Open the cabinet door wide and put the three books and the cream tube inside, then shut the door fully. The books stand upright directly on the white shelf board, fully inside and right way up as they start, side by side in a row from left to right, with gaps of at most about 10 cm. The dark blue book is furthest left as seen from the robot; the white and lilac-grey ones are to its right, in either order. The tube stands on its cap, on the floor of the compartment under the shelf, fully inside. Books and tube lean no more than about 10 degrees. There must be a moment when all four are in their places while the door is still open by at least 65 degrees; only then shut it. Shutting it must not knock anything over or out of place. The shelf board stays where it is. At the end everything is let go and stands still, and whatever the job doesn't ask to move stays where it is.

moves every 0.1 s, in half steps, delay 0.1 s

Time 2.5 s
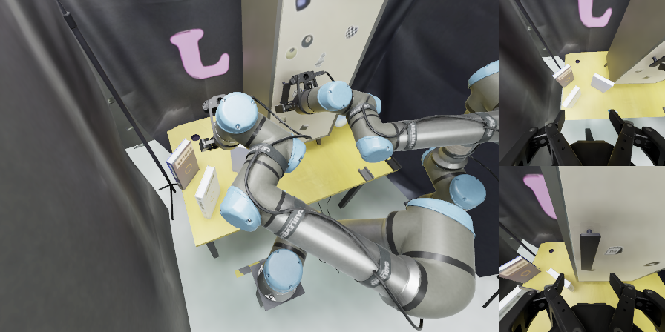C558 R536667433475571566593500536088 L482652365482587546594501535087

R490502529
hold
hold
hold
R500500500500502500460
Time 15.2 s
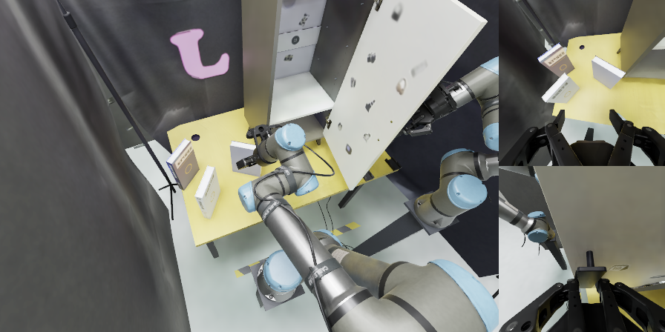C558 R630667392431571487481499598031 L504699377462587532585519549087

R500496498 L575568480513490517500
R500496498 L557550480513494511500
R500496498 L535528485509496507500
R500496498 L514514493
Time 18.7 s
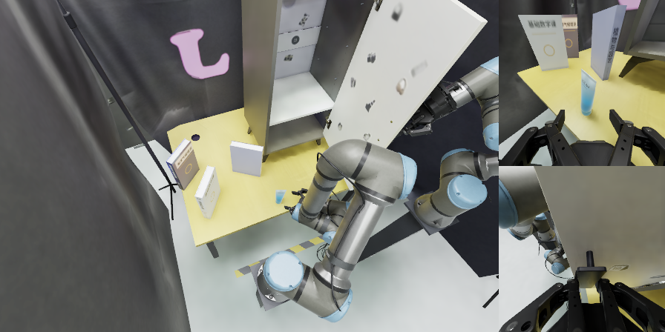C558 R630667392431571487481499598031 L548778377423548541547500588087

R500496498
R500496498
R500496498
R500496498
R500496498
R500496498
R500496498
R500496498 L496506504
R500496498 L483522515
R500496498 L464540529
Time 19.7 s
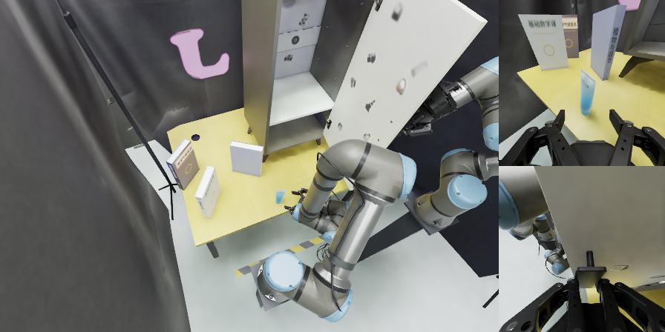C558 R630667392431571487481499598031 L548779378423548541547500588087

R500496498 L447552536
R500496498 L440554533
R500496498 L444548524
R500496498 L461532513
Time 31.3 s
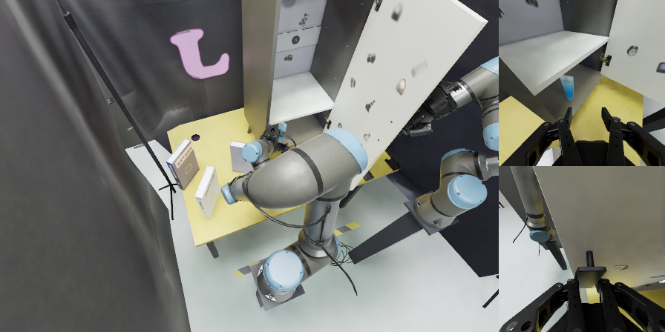C558 R630667392431571487480500598031 L539725427549560564580499440062

L452460470504542498500
L452458470504542498500
L456462473502538498500
L460466475502534500500
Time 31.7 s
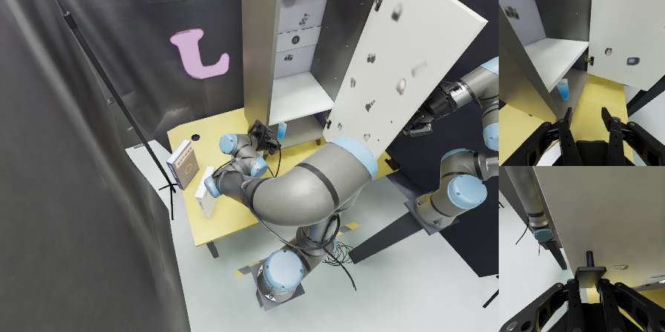C558 R630667392431571487480500598031 L530717420566558548559499419062

L477482486500520500500
L488492495502508502500
hold
hold
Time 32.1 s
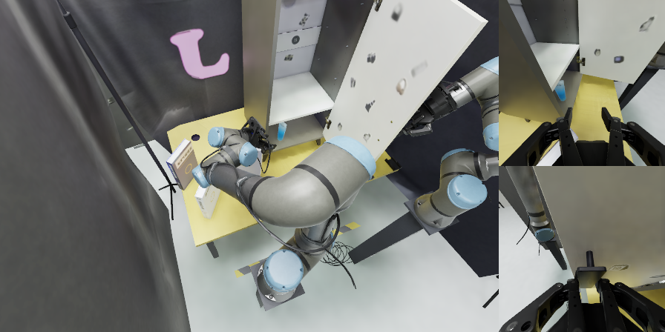C558 R630667392431571487480500598031 L527715419570558542552500414062

hold
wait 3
L492504503498504502500
L475514512497516510500
L450530526496532520500
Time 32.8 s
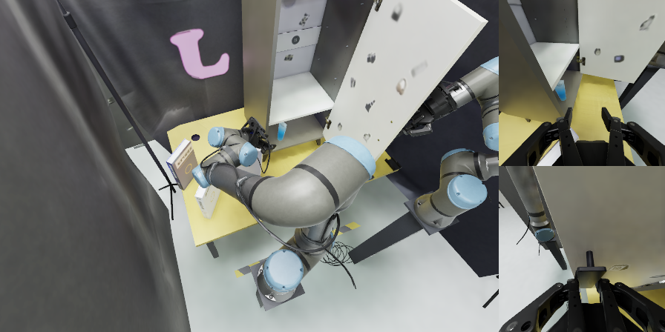C558 R630667392431571487480500598031 L526715419570559541550500414062

L428544533496548526500
L414552534496560528500
L410554529494568527500
L415552522494572523500
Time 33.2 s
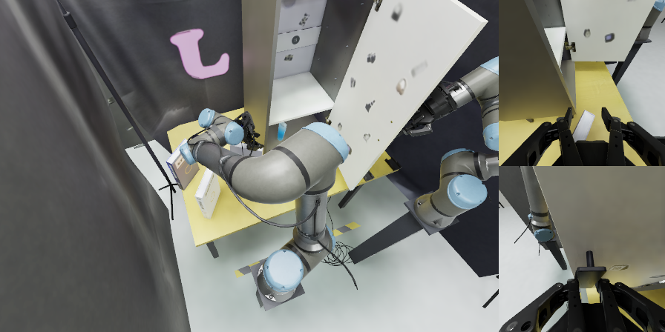C558 R630667392431571487480500598031 L511723425568572514517504401062

L425544516493568517500
L440536508497558510500
L460522505496538506500
L482512501498518502500
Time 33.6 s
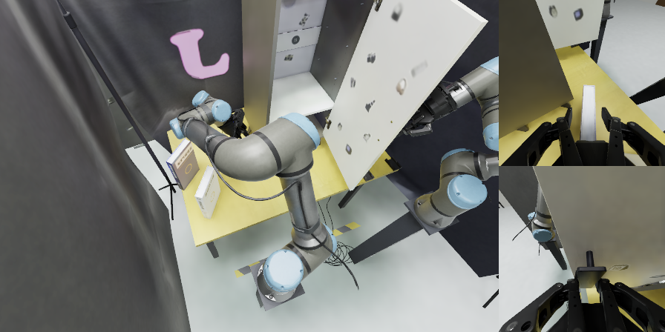C558 R630667392431571487480500598031 L500730427562578489482501402062

L496504502
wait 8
L500504500
L500510500
L500514498
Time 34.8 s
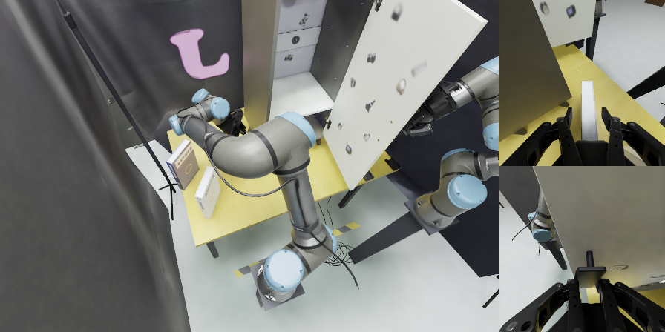C558 R630667392431571487480500598031 L499731427561578486478500403062

L500516498
L500516496
L500516498
L500514496
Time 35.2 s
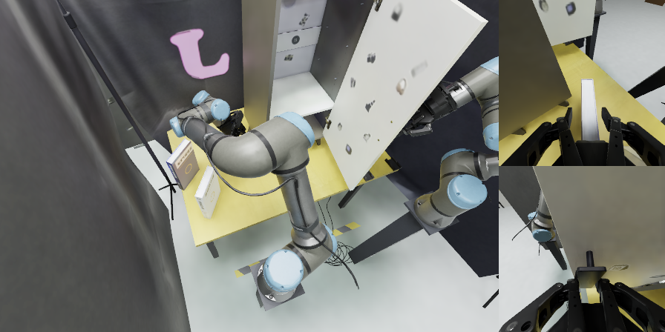C558 R630667392431571487480500598031 L499733427561578486478500403062

L500514498500498500500
L500512496
L500512498
L500508498
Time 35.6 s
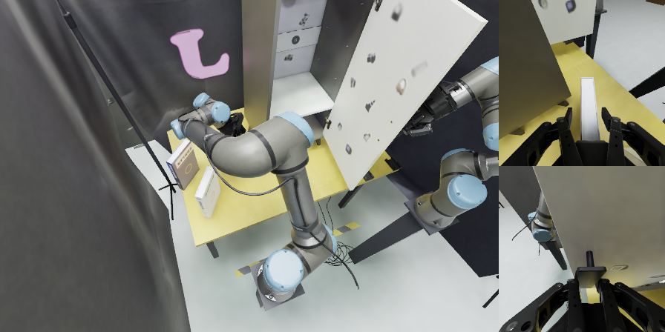C558 R630667392431571487480500598031 L499736427561578486478500402062

L500510498
L500508496
L500508496
L500506498
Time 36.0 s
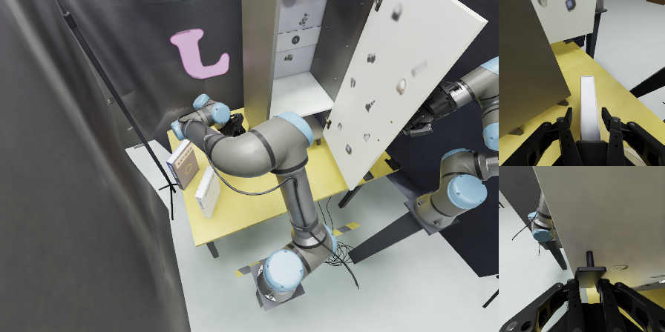C558 R630667392431571487480500598031 L499737427561578486478500402062

L498506498
L498508498
L500508498
L500508496
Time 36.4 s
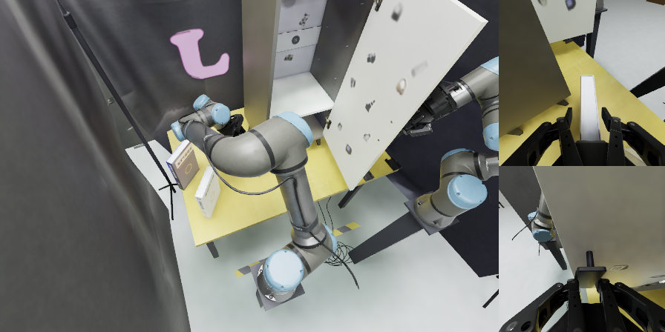C558 R630667392431571487480500598031 L499738427561578487478500402062

L500506496
L500506498
L498508498
L500508498
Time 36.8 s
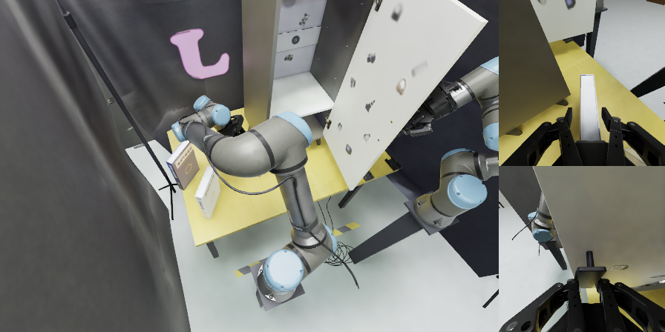C558 R630667392431571487480500598031 L499739426561578487478500402062

L500506498
hold
hold
hold
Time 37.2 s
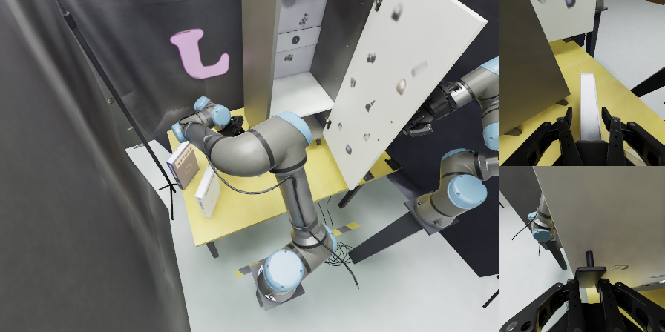C558 R630667392431571487480500598031 L499740426561578486478500402062

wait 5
L500500498500500498460
L500500498500500498460
L500498500502500500460
L500498502502500500460
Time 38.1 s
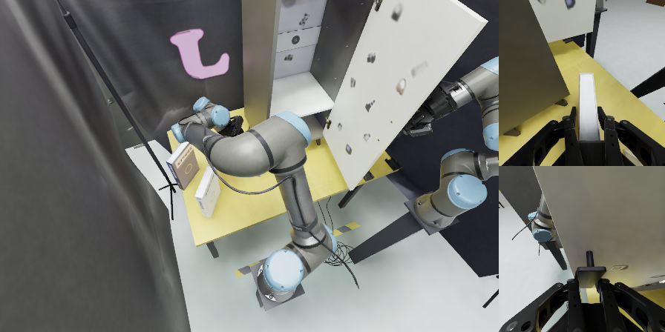C558 R630667392431571487480500598031 L499740426562577486478500402039

L500498502500500500467
L500498502500500500467
L500472500500500500467
L500448500
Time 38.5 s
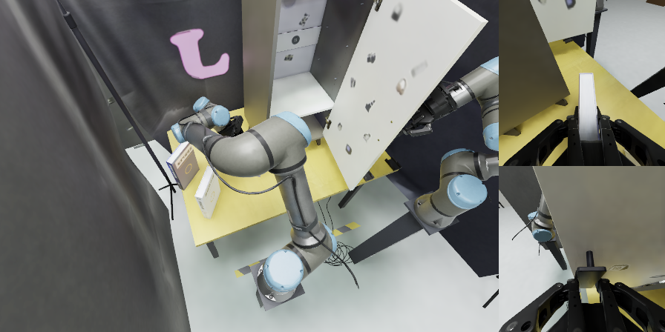C558 R630667392431571487480500598031 L499739426562578487479500402033

L516414495500488500490
L530402494502476500490
L549404486500462500490
L553418484500458500490
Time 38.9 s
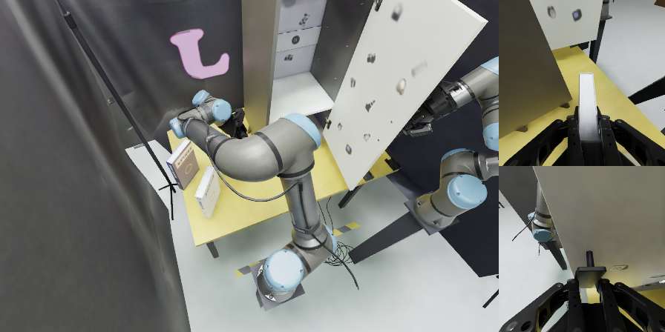C558 R630667392431571487480500598031 L502726425563578492487500401033

L557428484500454500490
L557428484502454500490
L559428486500454500490
L559428486500454500490
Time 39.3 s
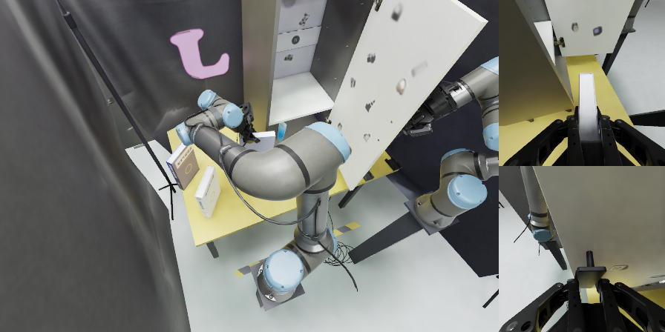C558 R630667392431571487480500598031 L512713422562578510515500401033

L561430489500456500490
L564430491500456500490
L564428493500456500490
L564428493500454500490
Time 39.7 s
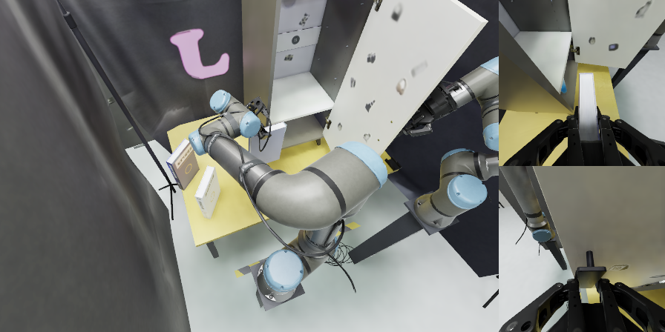C558 R630667392431571487480500598031 L523701420557578526542500409033

L564428495502454500490
L564430497500454500490
L564430501500456500490
L564430501500456500490
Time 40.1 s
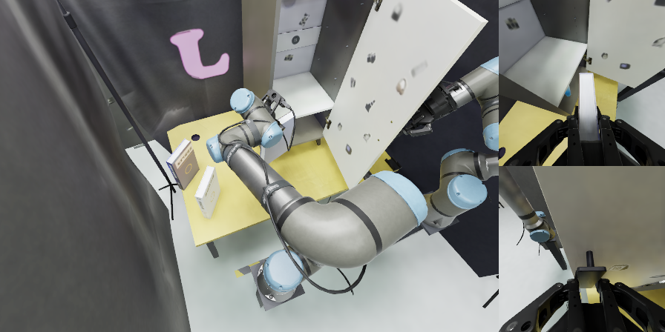C558 R630667392431571487480500598031 L534688420547578542567500425033

L567430505500456500490
L567430505500454500490
L569430509500454500490
L569426513502454500490
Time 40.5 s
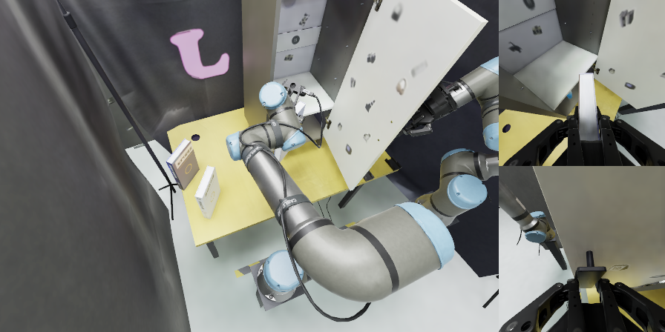C558 R630667392431571487480500598031 L548675421531578554587500450033

L569426517502454500490
L570428521502456500490
L572426525500456500490
L572428529500456500490
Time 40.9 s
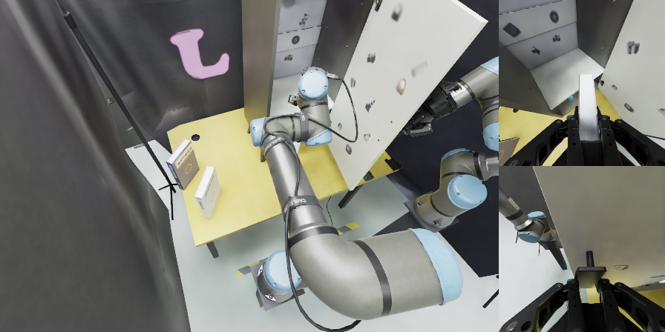C558 R630667392431571487480500598031 L559664424517578560596500473033

L568434527500458500490
L562442525500462500490
L537466515500478500490
L517484507500490500490
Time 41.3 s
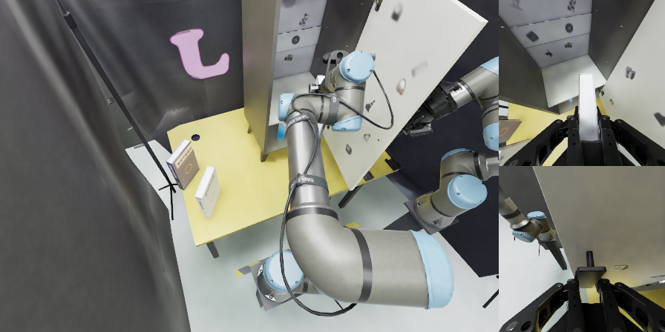C558 R630667392431571487480500598031 L571652429500578562600500500033

hold
hold
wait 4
L499494510
L499488538500494500490
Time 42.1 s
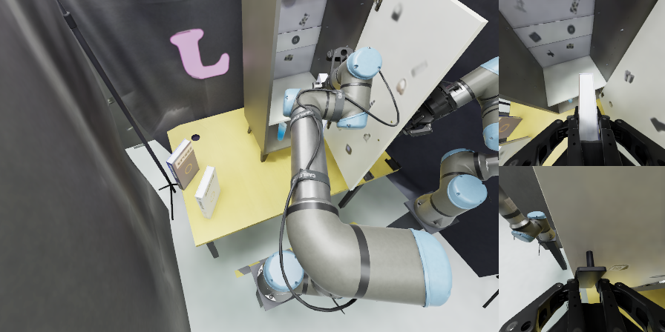C558 R630667392431571487480500598031 L571652429500578562600500500033

L498482578500488500490
L499482618498480500490
L501486644498478500490
L504494660498474500490
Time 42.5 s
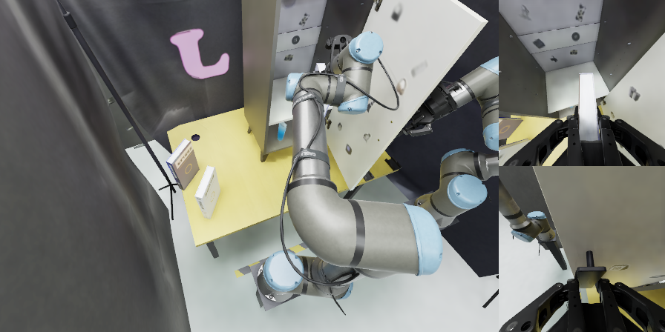C558 R630667392431571487480500598031 L571648447494578562599500510033

L506506664498474500490
L508518662500472500490
L509530646500474500490
L509536624500478500490
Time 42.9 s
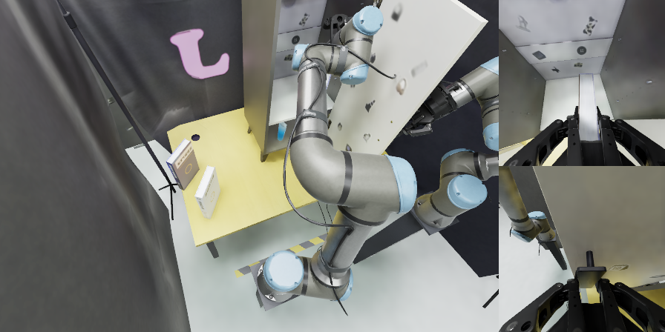C558 R630667392431571487480500598031 L572650476483578560596500527033

L509532592500484502490
L506526558500490502490
L504516526
L503508508
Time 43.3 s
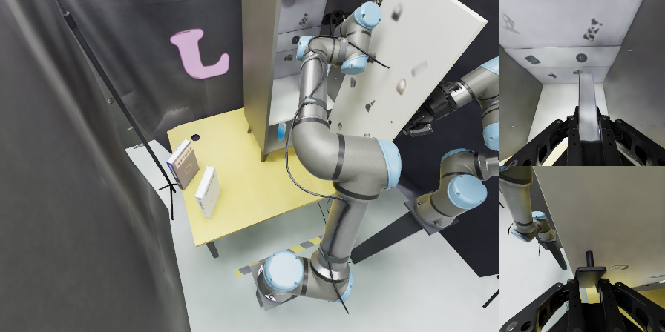C558 R630667392431571487480500598031 L573654488478578559594501534033

L502504502
L502504500
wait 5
L500504500
L500504500
L500506500
L500504500
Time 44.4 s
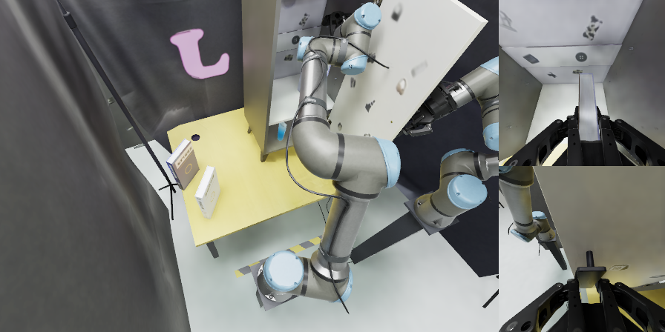C558 R630667392431571487480500598031 L573655488478578559594501534033

L500506500
L500504500
L500504500
L500504500
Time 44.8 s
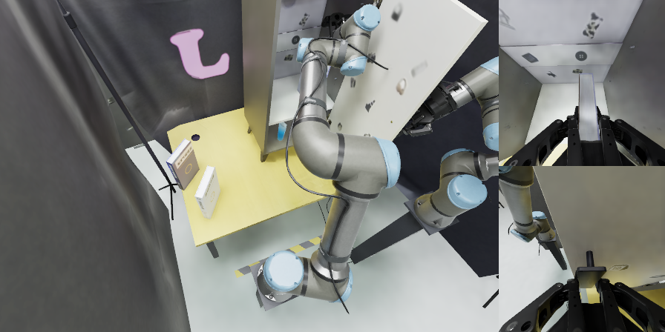C558 R630667392431571487480500598031 L573656488478578559594501534033

L500504500
L500500500
hold
hold
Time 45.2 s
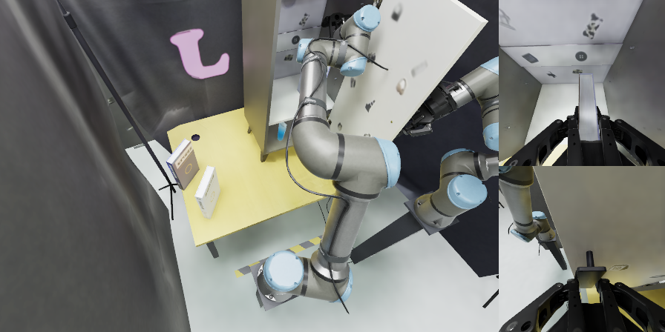C558 R630667392431571487480500598031 L573656488478578559594501534033

hold
hold
L500500500500500500529
L500500500500500500529
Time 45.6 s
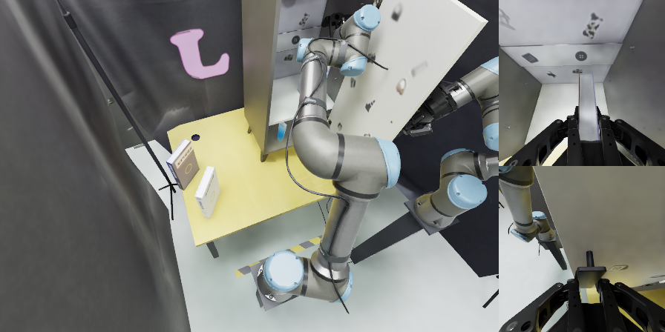C558 R630667392431571487480500598031 L573656488478578559594501534033

L500500500500500500529
L500498500500500500523
L501482486500500500510
L504468470
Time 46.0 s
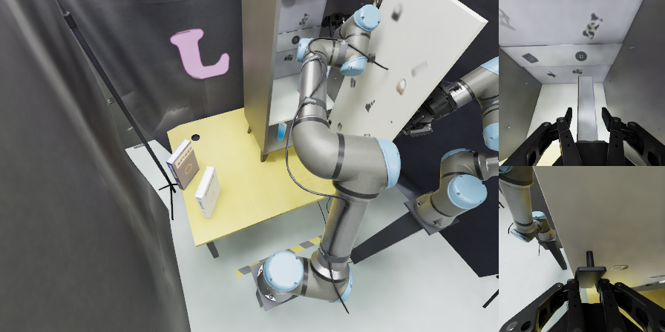C558 R630667392431571487480500598031 L573656488478578559594501534062

L506440441
L508422425
L490412415504504500500
L473418414504510500500
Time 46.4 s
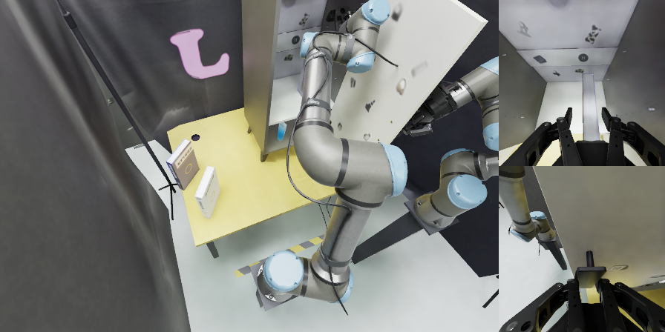C558 R630667392431571487480500598031 L574646479478578559594501534062

L451424413506516502500
L445426414506520502500
L439430414508522501500
L441430414508522501500
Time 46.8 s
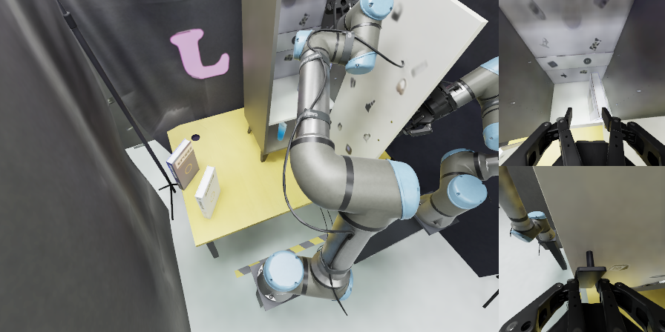C558 R630667392431571487480500598031 L566632463484576563597500525062

L441430414506520502500
L441430412506520502500
L441432410506522502500
L443434412508522501500
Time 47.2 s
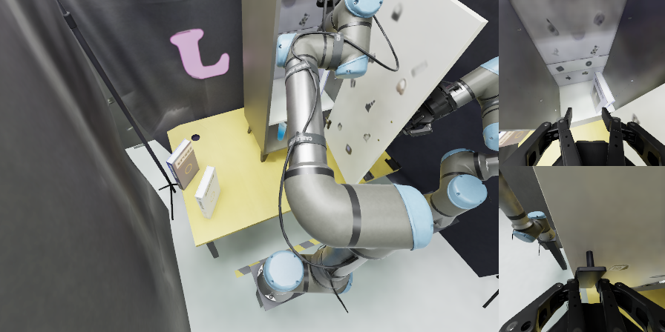C558 R630667392431571487480500598031 L556620448492573568599500511062

L445432412506522502500
L447432410506520500500
L452438417506518500500
L456446427506516500500
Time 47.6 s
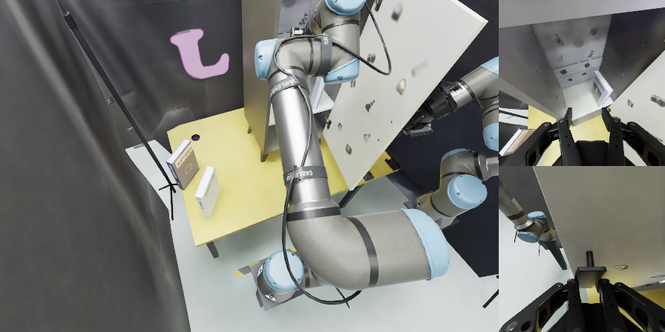C558 R630667392431571487480500598031 L545606431502570572600500497062

L475470458504510500500
L489488481
hold
hold
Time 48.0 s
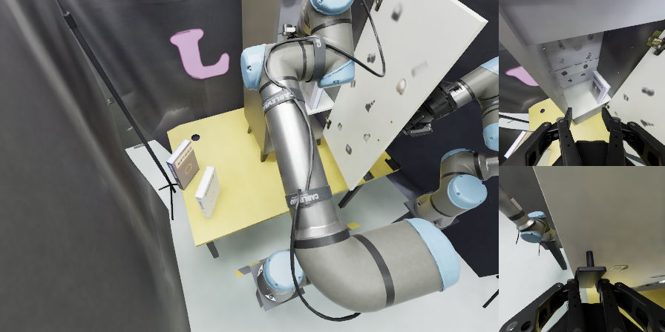C558 R630667392431571487480500598031 L542602425506568573600500492062

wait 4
L494508502498500502500
L473530510496502504500
L441564520492502507500
L406602529488504507500
L376634529484504507500
